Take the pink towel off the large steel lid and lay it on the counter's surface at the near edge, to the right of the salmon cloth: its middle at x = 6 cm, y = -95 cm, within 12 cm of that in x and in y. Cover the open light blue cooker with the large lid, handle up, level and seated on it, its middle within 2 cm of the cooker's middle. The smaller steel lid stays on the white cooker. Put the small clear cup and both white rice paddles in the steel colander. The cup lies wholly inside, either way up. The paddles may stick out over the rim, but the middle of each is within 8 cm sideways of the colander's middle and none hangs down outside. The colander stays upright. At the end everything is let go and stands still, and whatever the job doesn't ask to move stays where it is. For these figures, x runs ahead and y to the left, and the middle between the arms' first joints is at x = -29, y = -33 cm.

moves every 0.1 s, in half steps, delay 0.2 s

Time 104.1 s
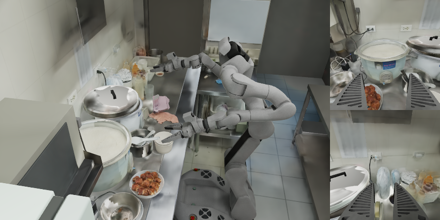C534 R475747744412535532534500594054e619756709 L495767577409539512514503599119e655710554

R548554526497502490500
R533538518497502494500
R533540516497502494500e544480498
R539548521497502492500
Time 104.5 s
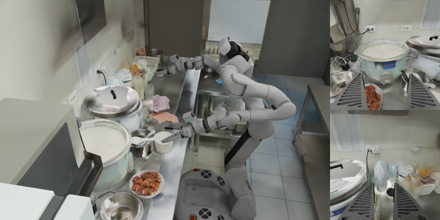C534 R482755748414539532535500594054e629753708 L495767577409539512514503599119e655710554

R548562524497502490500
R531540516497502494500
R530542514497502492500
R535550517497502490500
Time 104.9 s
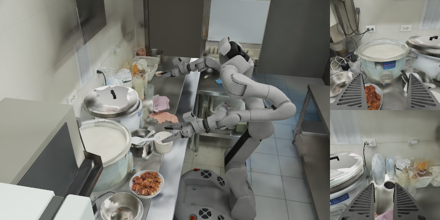C534 R489764751416544532535500594054e637749707 L495767577409539512514503599119e655710554

R543562520496502488500
R528540514497502492500
R528542512497502492500
R532554512497502490500
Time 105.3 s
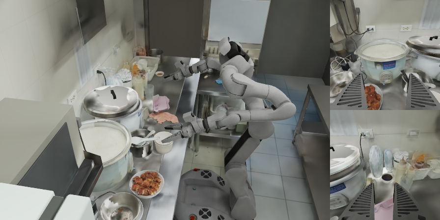C534 R495772753419549531536500593054e641747705 L495767577409539512514503599119e655710554

R540566514496502488500
R525542507497502492500
R525544507495502493500
R532556510494502489500
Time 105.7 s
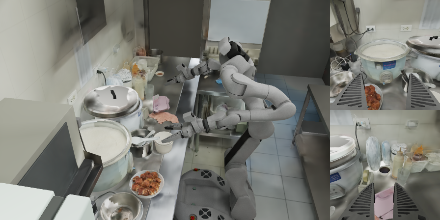C534 R502783756423555531537499593054e645744705 L495767577409539512514503599119e655710554

R538568511494502487500
R525542505497500492500
R525544505497500492500
R531556508495500491500
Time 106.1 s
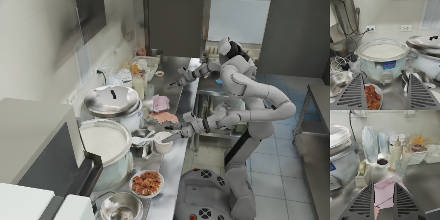C534 R508793758427561530538500593054e647743704 L495767577409539512514503599119e655710554

R534562509494502489500
R523542507497502492500
R519534505499500492500
R519534505497500492500
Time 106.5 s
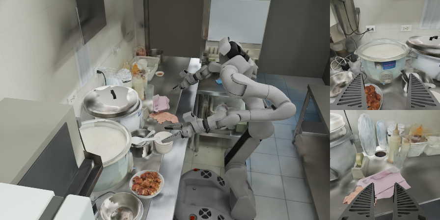C534 R513802759431567529539500592054e648742705 L495767577409539512514503599119e655710554

R519532503497500494500
R514526502497500496500
R510522501
R508518501499500496500
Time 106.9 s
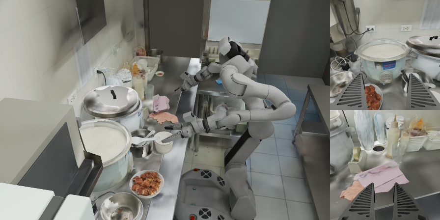C534 R517808760434570528539500592054e648742705 L495767577409539512514503599119e655710554

R508514501
R506512501
R504510501498500498500
R504512501
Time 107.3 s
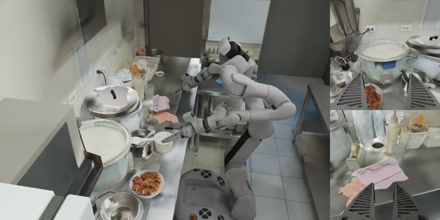C534 R518811761435571528539499592054e649741705 L495767577409539512514503599119e655710554

R502510502
R500506502
hold
Re493506497
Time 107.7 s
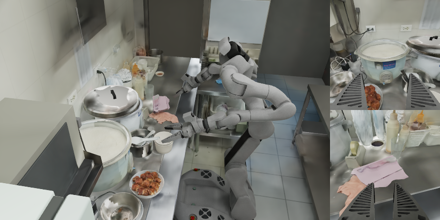C534 R519813761436572527539500592054e649741705 L495767577409539512514503599119e655710554

Re493506497
hold
hold
hold
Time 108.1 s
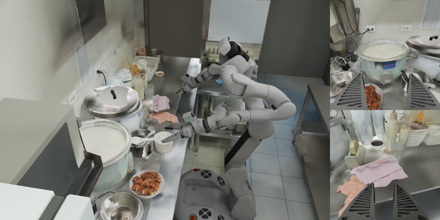C534 R520813761436572527539500592054e649741705 L495767577409539512514503599119e655710554

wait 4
R496506484513494494494
R490512473527488490494
R486510470533486489492
R486508472533486491500
R484508472533484491500
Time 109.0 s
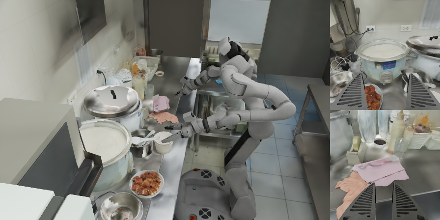C534 R518816756438571533532484593046e649741705 L495767577409539512514503599119e655710554

R484508472533484491500
R482508472533484491500
R482508474535486491500
R484508476535486489500
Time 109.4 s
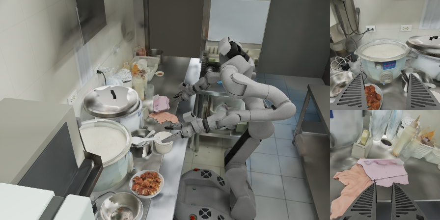C534 R515818749438566542520462590043e648741707 L495767577409539512514503599119e655710554

R482508476533486489500
R481508478535484491500
R481508480535484491500
R480508485535486491500
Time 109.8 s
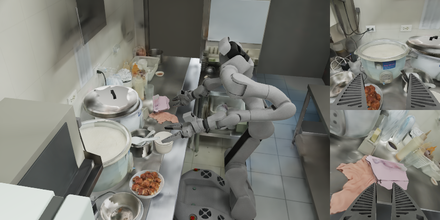C534 R513822741438560550507441580043e643744709 L495767577409539512514503599119e655710554

R478508487535486493500
R477508491535486493500
R477510495535486491500e468524486
R476512501535486491500e467524484
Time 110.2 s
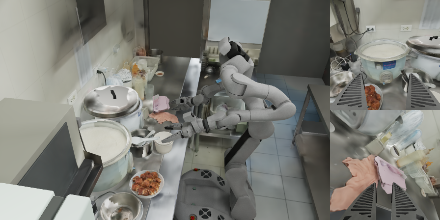C534 R510825736436552556494423564043e637748710 L495767577409539512514503599119e655710554

R482524501531486490500
R479522511529488492500
R478514519527490494500
R482510519523492495500
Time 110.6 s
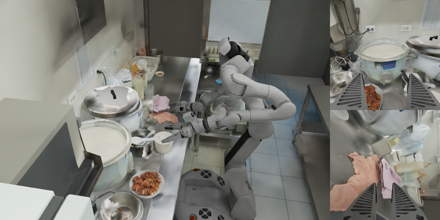C534 R506829735433544560483412544043e631752708 L495767577409539512514503599119e655710554

R486508518520492495500e488510488
R488506516516494498500e494508485
R497514508510496497500
R495508507508496497500
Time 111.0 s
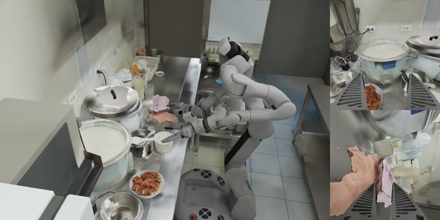C534 R504831738431537562477407531043e626754708 L495767577409539512514503599119e655710554

R491504507508496499500
R493506509510496497500
R493506509510496499500e494506487
R495500509506498499500e500504486
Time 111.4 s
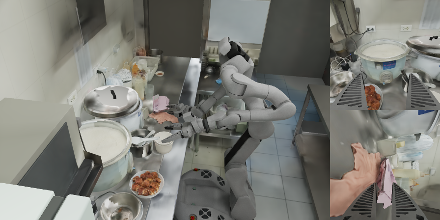C534 R503833739430536561475407525043e625755707 L495767577409539512514503599119e655710554

R503506504
R505502503
R503500504
R503500506
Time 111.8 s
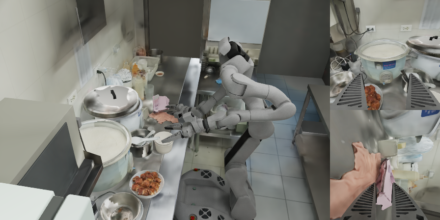C534 R502833739429534561474406522043e625755706 L495767577409539512514503599119e655710554

R503500506
hold
hold
hold
hold
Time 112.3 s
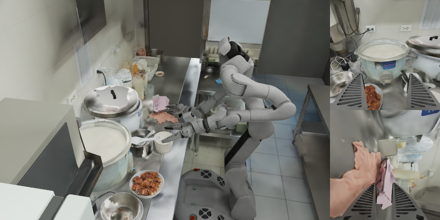C534 R502834739429534562474406523043e624756706 L495767577409539512514503599119e655710554

R480508517
R460518534
R451518541
R455518537
R464514529
R469512525
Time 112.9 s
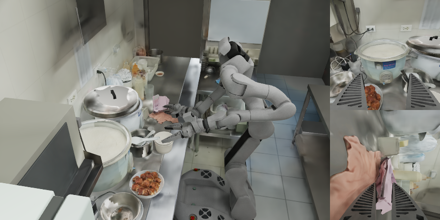C534 R495837746429534562474406522043e619757707 L495767577409539512514503599119e655710554

R482508515500502500495
R493502507500502500495
R498502500498500500494
R500502500498500500494
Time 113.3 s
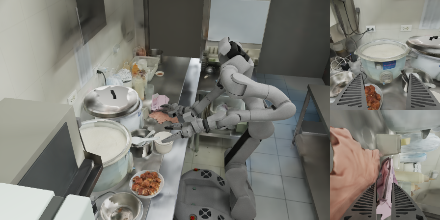C534 R491838749429534562474406521039e615758707 L495767577409539512514503599119e655710554

R502502500498500500494
R502504500498502500494
R500502500500502500494
R500500500500500500494
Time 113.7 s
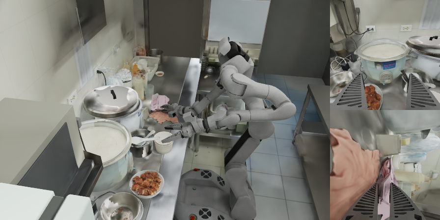C534 R491839749429534562474406522030e615758707 L495767577409539512514503599119e655710554

R500498500500500500495
R500500498500500500495
R502490500503500504507
R502478500507500505500
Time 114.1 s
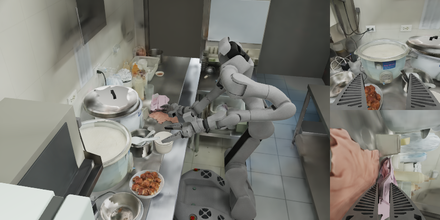C534 R491838749429534562474406522030e615758707 L495767577409539512514503599119e655710554

R507464503510500511500
R507452505512500514500
R511450507512500514500
R511450507512498514500
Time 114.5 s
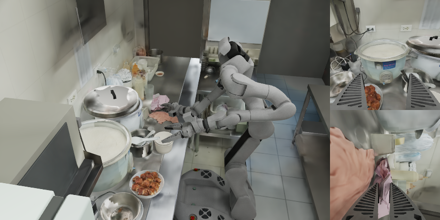C534 R492833750428527564480404518030e616758706 L495767577409539512514503599119e655710554

R507470503507498509500e518500481
R502490500e510502482
R503506493
hold
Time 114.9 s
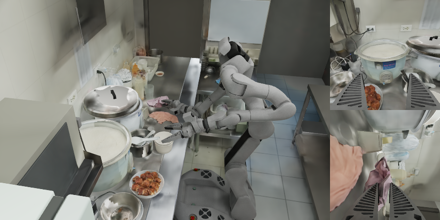C534 R493826751426517565487401512030e619758704 L495767577409539512514503599119e655710554

hold
hold
R514460524
R528424553
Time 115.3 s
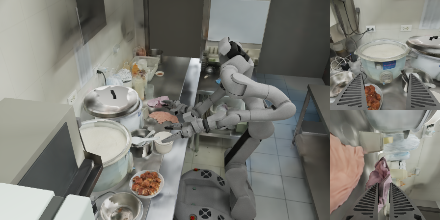C534 R493826751426517565487402512030e621757704 L495767577409539512514503599119e655710554

R538404571
R542410567
R548420570
R553428571
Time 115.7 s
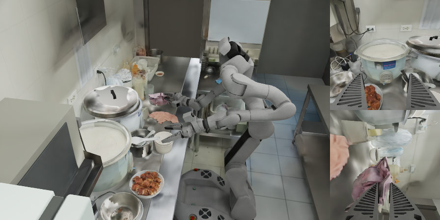C534 R497810762426516565488401512030e629750714 L495767577409539512514503599119e655710554

R557438573e563428544
R559446574e561426534
R557466563
R549480550
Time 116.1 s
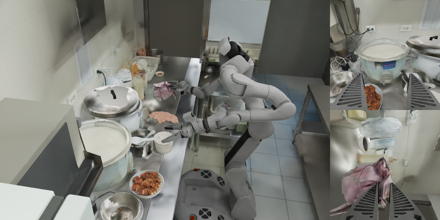C534 R508792781426515565489401511030e641736725 L495767577409539512514503599119e655710554

R543484544
R531488532
R528492526
R524488527
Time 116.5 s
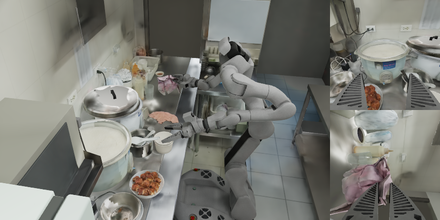C534 R515787790426516565488401511030e648727728 L495767577409539512514503599119e655710554

R522490525
R519496520
R517496518
R514496516
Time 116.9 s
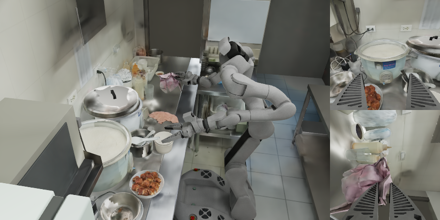C534 R518784794425517564487401511030e651722729 L495767577409539512514503599119e655710554

R512498514
R512500512
R510498511
R510498511
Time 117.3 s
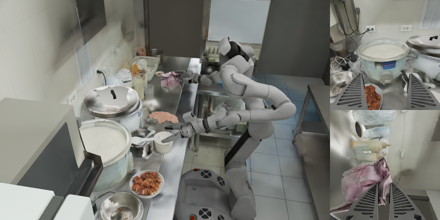C534 R520782797425517564487401511030e653720729 L495767577409539512514503599119e655710554

R508498511
R508498511
R507500507
R505502503
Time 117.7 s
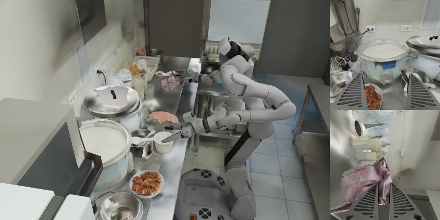C534 R521782799425517564487401511030e653719729 L495767577409539512514503599119e655710554

R503502504
R503502504
R503500504
hold
hold
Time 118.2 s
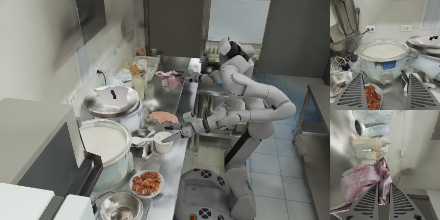C534 R522782799426517565487401511030e653718729 L495767577409539512514503599119e655710554

hold
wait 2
R501530494
R501560490500500498500
R497552492
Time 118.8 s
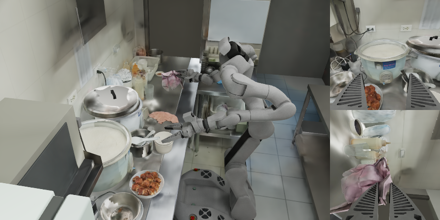C534 R522783799426518565487402512030e653719729 L495767577409539512514503599119e655710554

R491544493500500500500
R492556489500500498500
R493544491
R490542489500498500500
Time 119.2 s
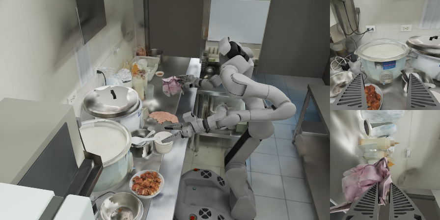C534 R523798797427521565484402514029e650725727 L495767577409539512514503599119e655710554

R494556483
R494542487500500500500
R492538485500500498500
R495552477499498496500
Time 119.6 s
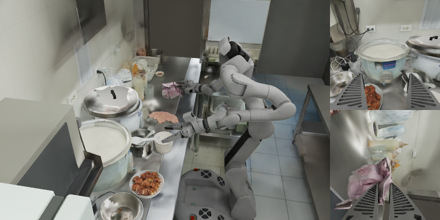C534 R523808794427523564483403515029e647730725 L495767577409539512514503599119e655710554

R498538484
R493532481500500500500
R496546468498500498500
R497544468497500496500 L481498523500506500500e481528480
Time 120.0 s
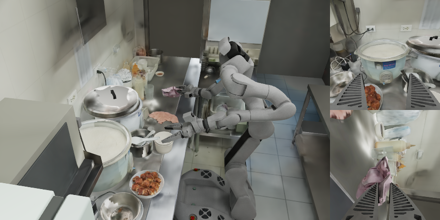C534 R523818790427526564481403517029e644735723 L495767577409539512514503599119e654711553

R494530475 L462496548500512500500e462560471
R497530476499498496500 L450492562502516502500
R496520484 L464492544502510502500
R495520482500500498500 L464492545502510502500
